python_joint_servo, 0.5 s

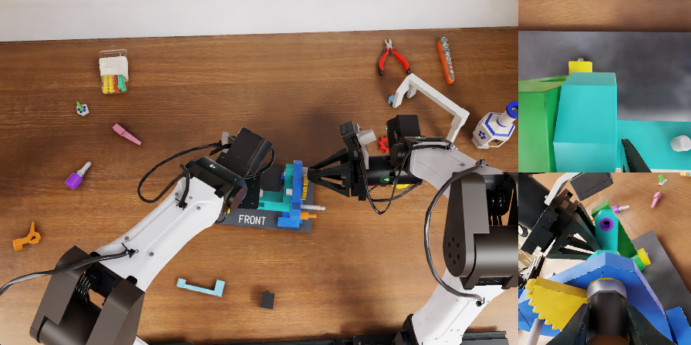R joints -2 112 61 -39 -81 -58, 328 -94 127, 4 99 -16, 84 -12 -53, 22. L joints -35 97 66 -41 -8 -26, 315 64 91, 31 -5 -95, -13 -99 1, 22. Camera 33 35 906, 36 -2 -93, -4 -100 1
right.servo_j([-0.027, 1.956, 1.062, -0.675, -1.410, -1.019])
right.gripper.move(0.022)
left.servo_j([-0.609, 1.684, 1.148, -0.723, -0.144, -0.452])
left.gripper.move(0.022)

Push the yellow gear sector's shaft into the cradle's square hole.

right.servo_j([0.008, 1.952, 1.061, -0.668, -1.427, -1.015])
right.gripper.move(0.007)
left.servo_j([-0.618, 1.647, 1.194, -0.824, -0.154, -0.455])
